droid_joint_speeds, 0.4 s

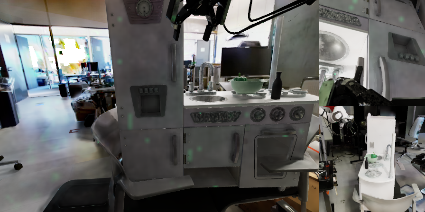R joints 6 0 11 -127 -17 153 29, 612 179 212, 50 2 -87, -3 100 0, 88. Camera 216 402 145, 92 -30 -24, -31 -95 -4

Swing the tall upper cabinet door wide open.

[0.00, 0.07, -0.01, 0.04, -0.21, 0.10, 0.19, 0.00]
